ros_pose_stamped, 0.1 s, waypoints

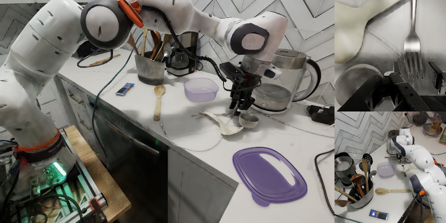R 627 -373 27, -13 9 -99, 62 78 -1, 40. Camera 48 -600 413, 55 61 -58, 74 -67 0
pose: {position: {x: 0.6272, y: -0.3726, z: 0.0271}, orientation: {x: -0.328, y: -0.941, z: -0.023, w: 0.077}}
gripper: {position: 0.0403}

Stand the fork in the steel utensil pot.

pose: {position: {x: 0.6243, y: -0.3696, z: 0.0225}, orientation: {x: -0.318, y: -0.946, z: -0.021, w: 0.065}}
